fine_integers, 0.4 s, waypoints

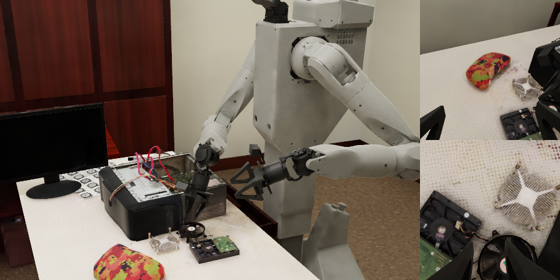R 522 262 108, 39 27 -88, 57 -82 0, 31. L 437 446 281, 90 -25 -36, -27 -96 0, 89. Base. Head 0 48. Camera 933 1581 881, -32 -88 -34, -94 34 0
52193,26214,10768,-27784,-8658,-7054,3098,43688,44594,28122,24492,-3344,16768,8904,0,0,0,0,8302

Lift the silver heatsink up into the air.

53334,27810,6895,-27766,-8906,-6731,3156,43691,44607,28116,24490,-3344,16763,8901,-8,-9,-3,0,8301
